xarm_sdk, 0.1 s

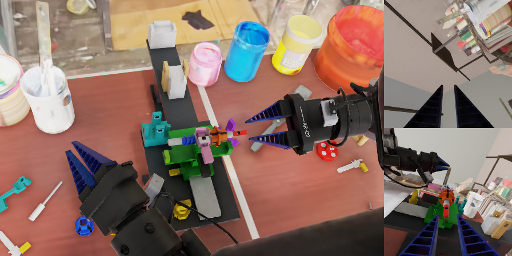R 368 -111 242, 4 100 -1, 94 -3 35, 32. L 366 225 286, 92 40 6, -19 55 -81, 22. Camera 38 198 856, 49 -26 -83, -28 -95 14
right.set_servo_cartesian([368.4, -110.7, 242.2, 91.6, -69.8, 176.4])
right.set_gripper_position(267)
left.set_servo_cartesian([366.0, 224.5, 286.2, -86.0, 35.4, -64.3])
left.set_gripper_position(177)

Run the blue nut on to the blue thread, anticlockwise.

right.set_gripper_position(270)
left.set_servo_cartesian([358.8, 252.5, 289.6, -98.4, 19.9, -67.1])
left.set_gripper_position(176)
